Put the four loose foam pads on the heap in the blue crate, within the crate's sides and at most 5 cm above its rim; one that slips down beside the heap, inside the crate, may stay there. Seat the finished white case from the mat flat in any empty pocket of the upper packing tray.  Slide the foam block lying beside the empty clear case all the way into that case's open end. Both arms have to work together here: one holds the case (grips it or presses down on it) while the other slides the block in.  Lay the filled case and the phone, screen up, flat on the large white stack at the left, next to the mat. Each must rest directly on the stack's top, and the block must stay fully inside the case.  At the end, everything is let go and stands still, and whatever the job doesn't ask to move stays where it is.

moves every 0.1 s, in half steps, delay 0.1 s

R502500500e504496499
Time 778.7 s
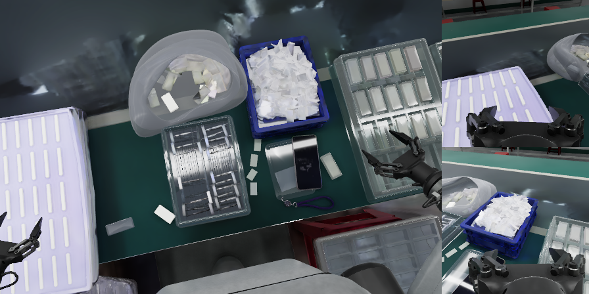C578 R600753305452556567582501557090e597736178 L382751256511557582599503484090e438733143

R508498502501500496500e514488491
R516494503502500492500e530474482
R520492504500500488500e546458475
R520490504499498484500e559442471
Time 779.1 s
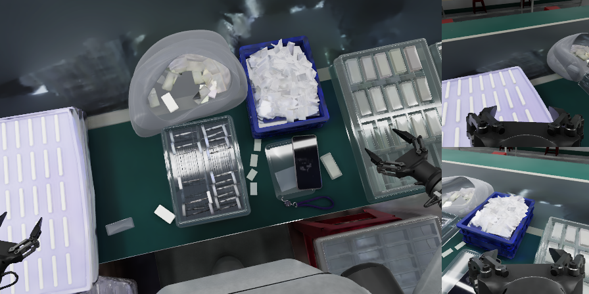C578 R603752306456557569583496556090e602731175 L382751256511557582599503484090e438733143

R517488506500496482500e570428470
R512490509500496482500e578412471
R504494511499494484500e583398476
R492500509497494487500e584388487
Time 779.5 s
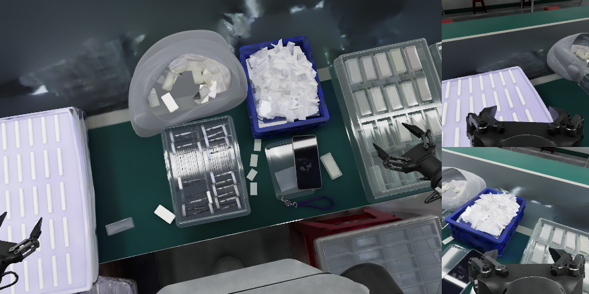C578 R606748309462560570581486557090e615716170 L382751256511557582599503484090e438733143

R484508509494494489500e586380500
R473520504492494490500e583374513
R463532500489496494500e578372527
R457548491484498497500e571376541
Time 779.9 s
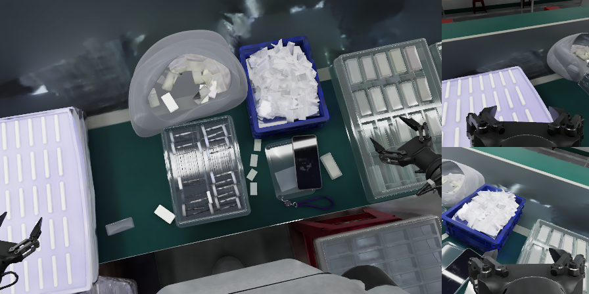C578 R603750313465564569580483557090e631693172 L382751256511557582599503484090e438733143

R455560480480500498500e564382556
R453572470478502497500e557390567
R453580460476504499500e548404575
R458588446473506501500e540418582
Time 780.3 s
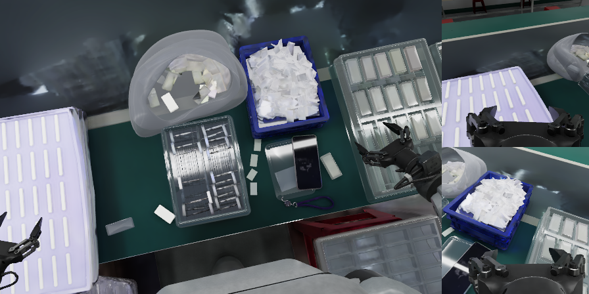C578 R595764309469573560584491554090e643671185 L382751256511557582599503484090e438733143

R466588436474506499500e532430582
R470588426474506499500e524444579
R475582423474508499500e519460574
R483572427476508497500e513472566
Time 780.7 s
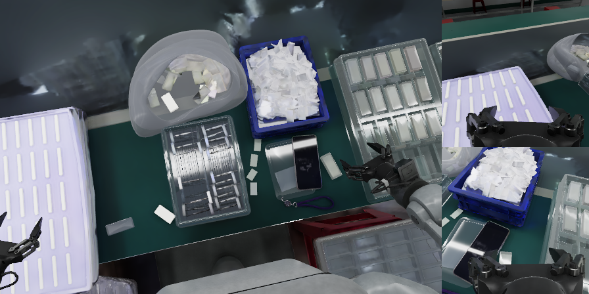C578 R591778299473582551587498549090e647661197 L382751256511557582599503484090e438733143

R487556436480506496500e509480555
R489542447484504497500e506488540
R491526465490502498500e503494525
R495510485e501498513
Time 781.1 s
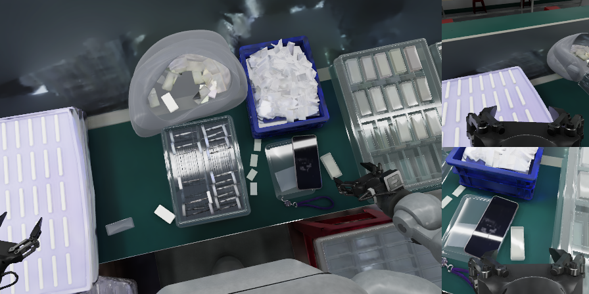C578 R590786289477587543589500545090e649658205 L382751256511557582599503484090e438733143

R497502495
hold
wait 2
R495506503500500502486
R493512505500500502486
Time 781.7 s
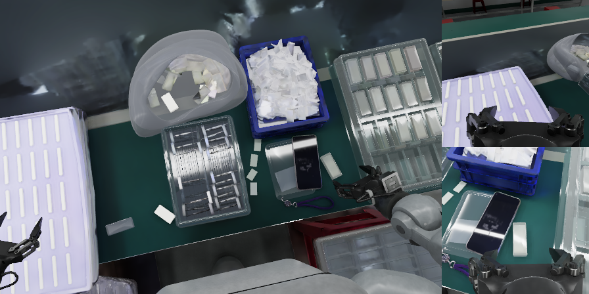C578 R589787289477587543589501546087e649658207 L382751256511557582599503484090e438733143

R493518505500500500471
R492522509500502500478
R489532512500502500469
R486540518500500500479
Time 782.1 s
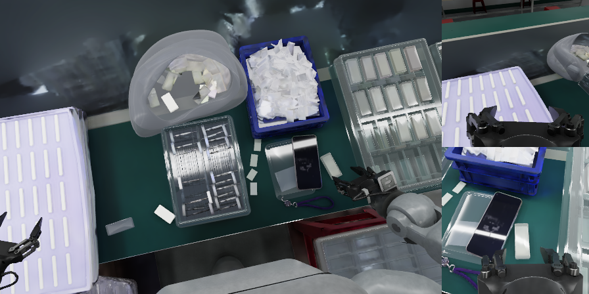C578 R588791291477587543590501544054e650660214 L382751256511557582599503484090e438733143

R483550521498500500487
R484554525
R485548523
R488542518
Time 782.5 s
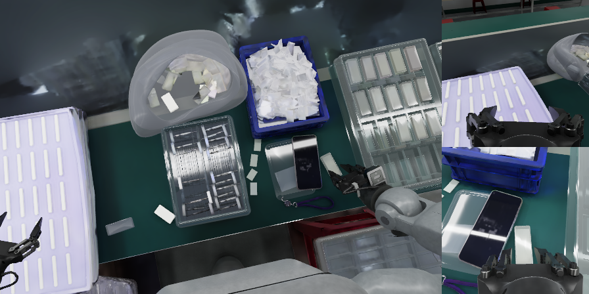C578 R585801296477587543590502543041e650665228 L382751256511557582599503484090e438733143

R494524509
R500510502
R502502500500500500478
R502502500500500500478
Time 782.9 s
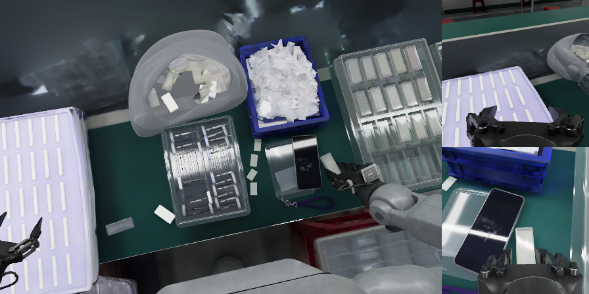C578 R584803296477587543590502544035e649667233 L382751256511557582599503484090e438733143

R502502500500500500485
R502502498500500500490
R502502498500500500490
R502500500500500500490
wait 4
R511472504
R520444510500504500490
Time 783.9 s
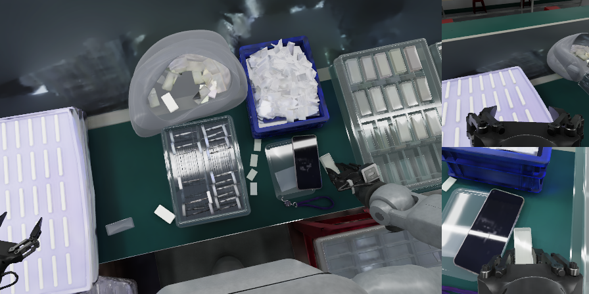C578 R584802295477588541589502545030e650666228 L382751256511557582599503484090e438733143

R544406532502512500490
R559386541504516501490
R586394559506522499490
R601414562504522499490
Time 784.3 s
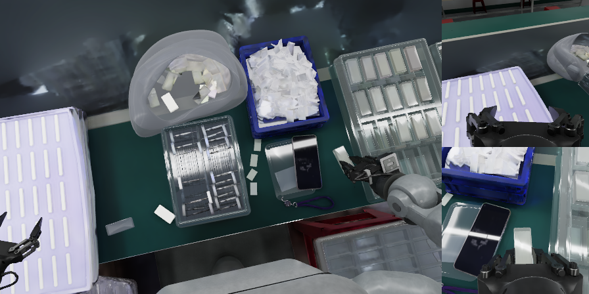C578 R596782303481588543593503535028e650662211 L382751256511557582599503484090e438733143

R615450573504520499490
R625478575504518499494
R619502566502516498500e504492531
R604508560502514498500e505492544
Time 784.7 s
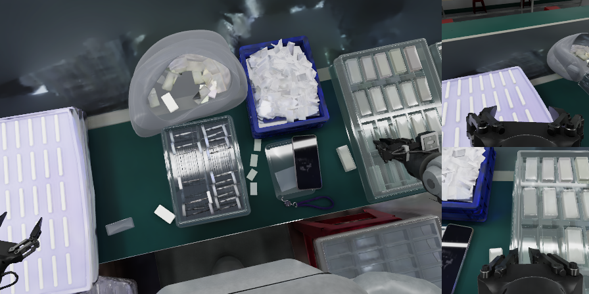C578 R617778316486587547597503525020e649662207 L382751256511557582599503484090e438733143

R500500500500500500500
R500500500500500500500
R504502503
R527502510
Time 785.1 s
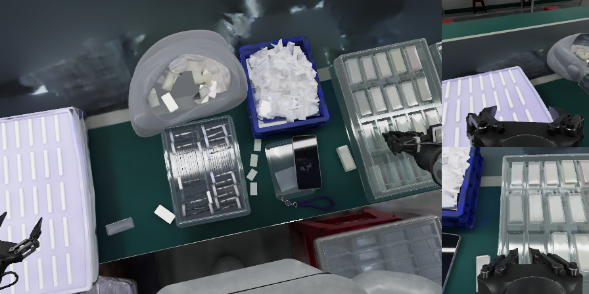C578 R621779318487587547597502523020e650661210 L382751256511557582599503484090e438733143

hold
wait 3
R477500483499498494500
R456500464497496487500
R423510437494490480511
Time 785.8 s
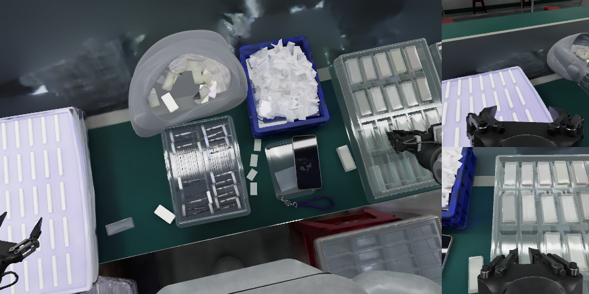C578 R618778316491588547597497524020e650661211 L382751256511557582599503484090e438733143

R408518420493490474511
R398532413491488474515e503496562
R394540419492488478510e504510597
R417540436491490484508
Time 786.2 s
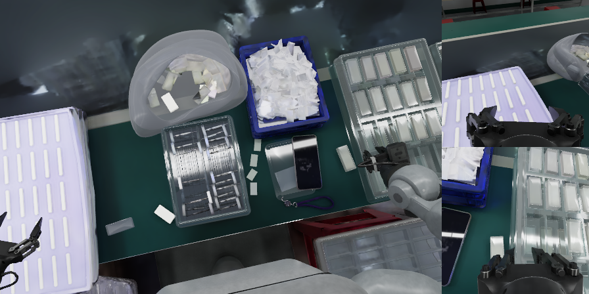C578 R602783302507589544593478528036e650661218 L382751256511557582599503484090e438733143

R439534450492492490500
R470516479497496495500
R482508486
R497502495
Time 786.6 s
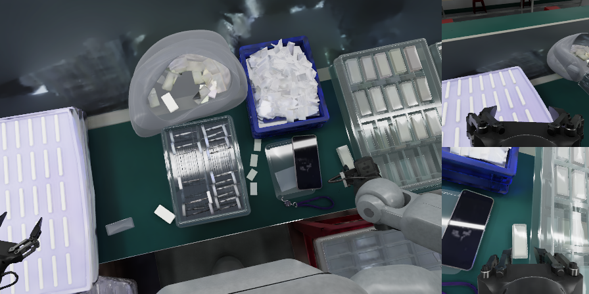C578 R594787297510590542591475532039e650664229 L382751256511557582599503484090e438733143

R499502496
R501502496
hold
hold
hold
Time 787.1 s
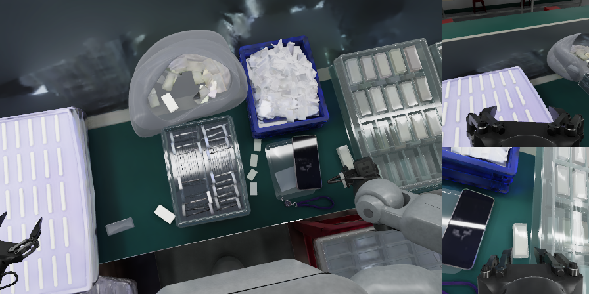C578 R594789295510592538592476532039e649665232 L382751256511557582599503484090e438733143

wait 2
R500514510486504499500
R499526522472508498500
R498536549480506500500
R498548551490502500500
R504552529494500499500
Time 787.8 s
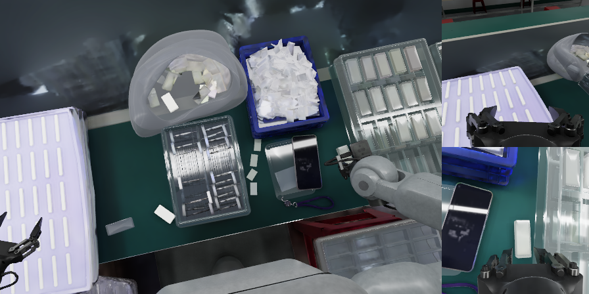C578 R595796300512596526593480531039e648669240 L382751256511557582599503484090e438733143

R505548517
R507540508
R507534508
R503520505
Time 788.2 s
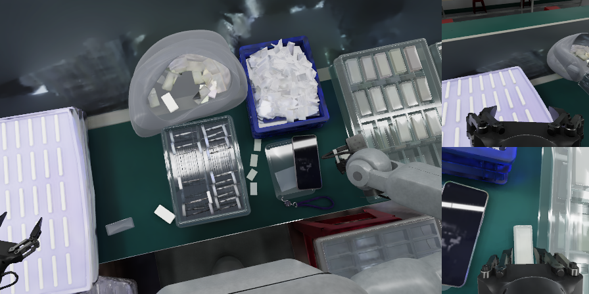C578 R596804303512596525593480531039e646671247 L382751256511557582599503484090e438733143

R502508502
R500502502500500500480
R500500502500500500480
R500500502500500500486
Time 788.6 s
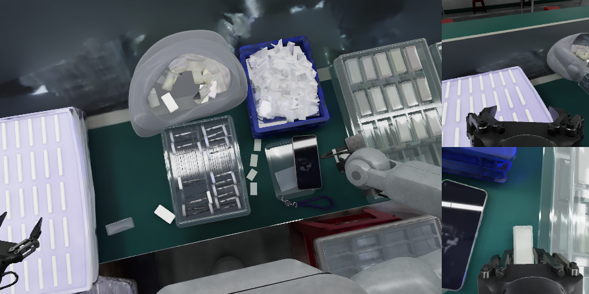C578 R596805303512596525593480532032e645672248 L382751256511557582599503484090e438733143

R500500502500500500489
R500500502500500500489
R500500502500500500489
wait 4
R500470500
R500440500500502500490
R504400509502506500490
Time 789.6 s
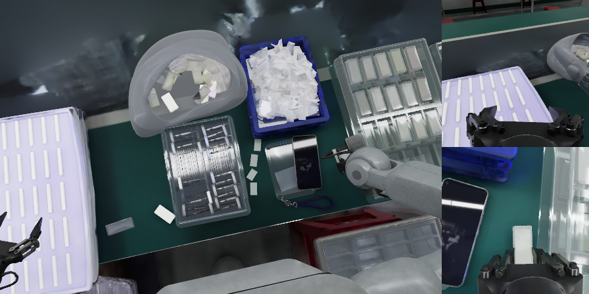C578 R596800302513596523593480532032e646670245 L382751256511557582599503484090e438733143

R507376514502508500490
R533394536506510501490
R549436541508510502490
R554468524500508498490
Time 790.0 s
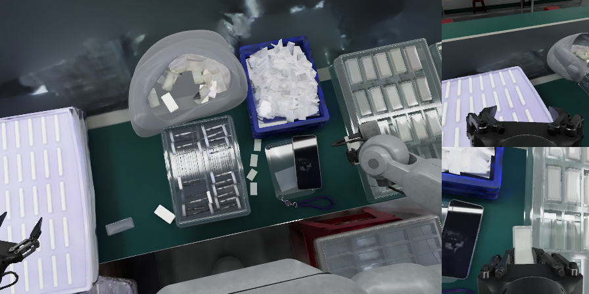C578 R600780308512596526595481526032e649665235 L382751256511557582599503484090e438733143

R577488530496506497490
R608500551496506497490
R627508559497508495490e488446528
R623514554497510495490e490466531
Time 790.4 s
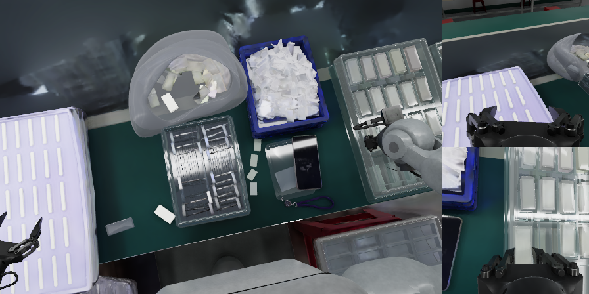C578 R614779317512596524596482523032e648658236 L382751256511557582599503484090e438733143

R578534527497506495490
R533548507
R502552498
R498546500
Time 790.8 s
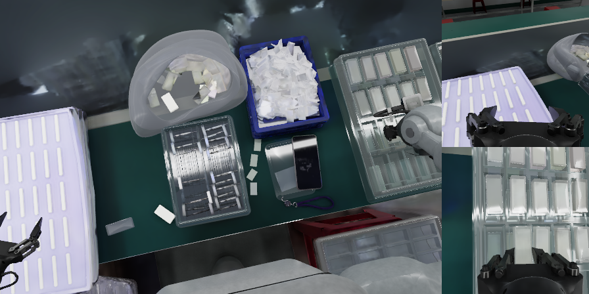C578 R624788321515596523596480521032e648659240 L382751256511557582599503484090e438733143

R498538498
R496534497
R500520498
R500508498
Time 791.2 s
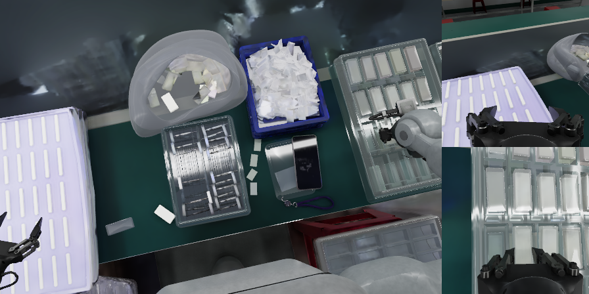C578 R624793321515596523596480521032e648664241 L382751256511557582599503484090e438733143

hold
hold
R498502500500500500514
R498502500500500500506
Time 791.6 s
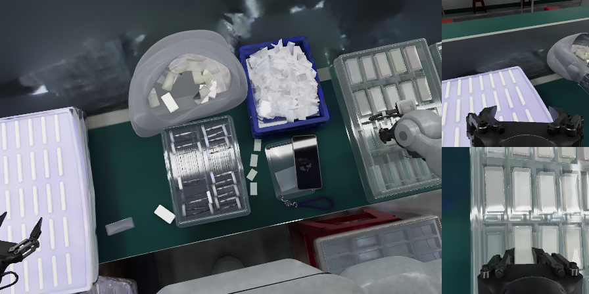C578 R625793321515596523596480521033e648664241 L382751256511557582599503484090e438733143

hold
R495502497
R495502497
R496502497
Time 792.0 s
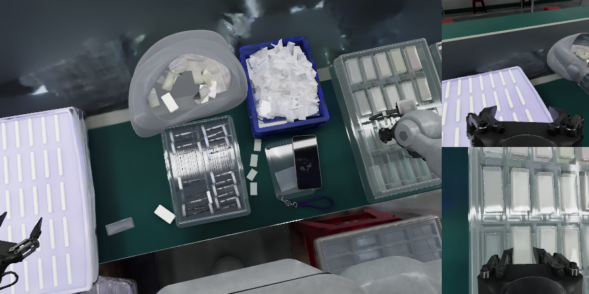C578 R625793322515596523596480520036e648663241 L382751256511557582599503484090e438733143

R495472497
R491442496
R464430484503502505508
R448430477509502504508
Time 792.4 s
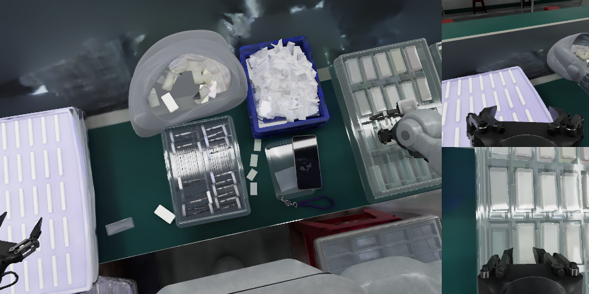C578 R618784318511597523597484519040e647657239 L382751256511557582599503484090e438733143

R427462458511502506517
R408492444512504509513
R397518436512506511519
R393528433510504512513
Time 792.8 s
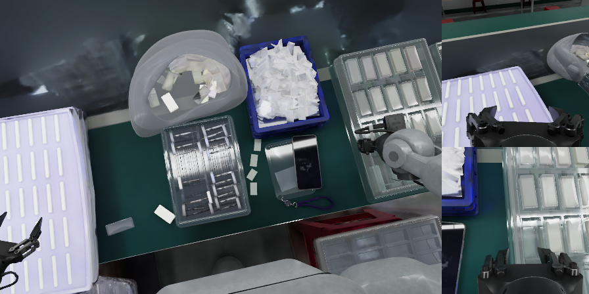C578 R601782310506594532598489514057e647653239 L382751256511557582599503484090e438733143

R390536430510504512519
R391538434510506512513
R390540432509506514518
R391538436510506512512
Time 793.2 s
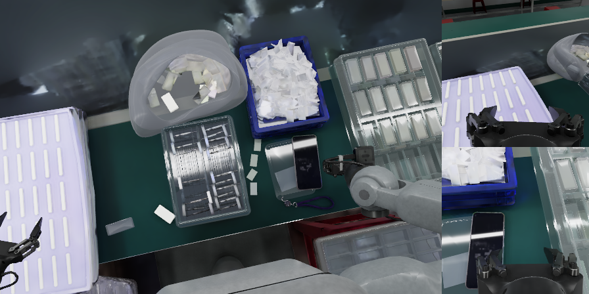C578 R580788298500591541600497509078e647664241 L382751256511557582599503484090e438733143

R417530446504504509511
R436522462502502509506
R476510487
R495504495
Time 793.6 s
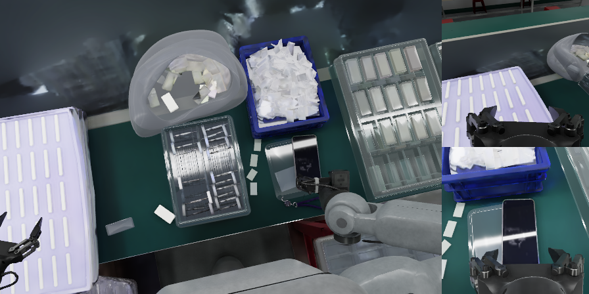C578 R566793289495590543600502507089e647677241 L382751256511557582599503484090e438733143

R507500504
R507500506
R509500506
R509500506
R507498506
R505500503
R505500503
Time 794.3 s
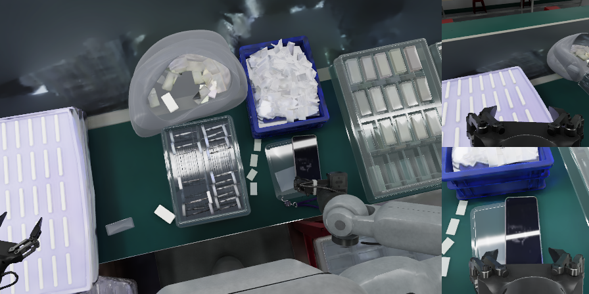C578 R567793290495590543600502507089e647678241 L382751256511557582599503484090e438733143

hold
hold
hold
hold
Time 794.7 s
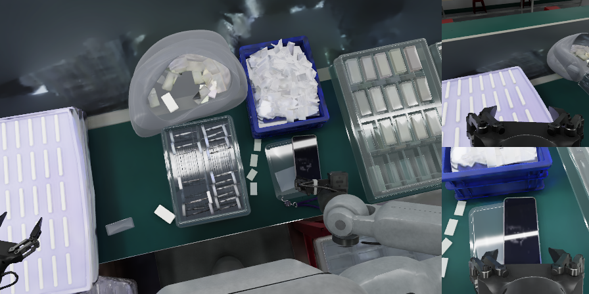C578 R567793290496590543600502507089e647679241 L382751256511557582599503484090e438733143

R498520510
R496538520
R493550523
R491550525
R492544519
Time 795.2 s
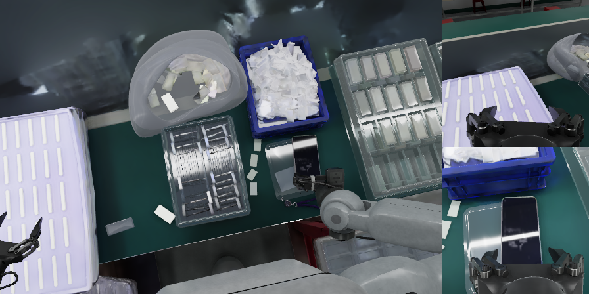C578 R568801294496590543600501507089e646685241 L382751256511557582599503484090e438733143

R493536515
R494520507
R495506503
R496498501502500500473
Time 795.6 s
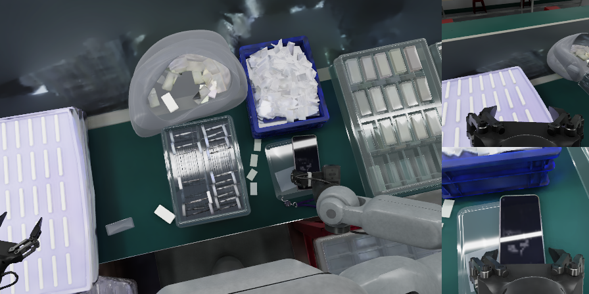C578 R567806296496590543600501506089e645690241 L382751256511557582599503484090e438733143

R496496499502500500473
R496498497500500500481
R496500497498500500486
R496500497500500500486
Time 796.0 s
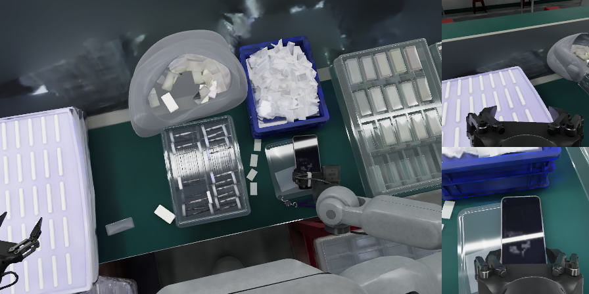C578 R567805296497590544600501506078e645690241 L382751256511557582599503484090e438733143

R496500497500500500486
R496500499
R496500499
R496500499
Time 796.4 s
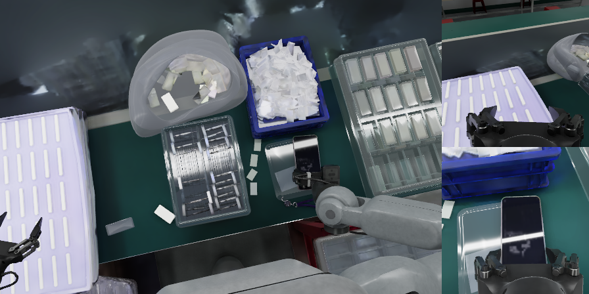C578 R567805296497590544600501506078e644691241 L382751256511557582599503484090e438733143

hold
hold
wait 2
R506470501500494500490 L518502502496504497500
R512440500500488500490 L534502503493510496500
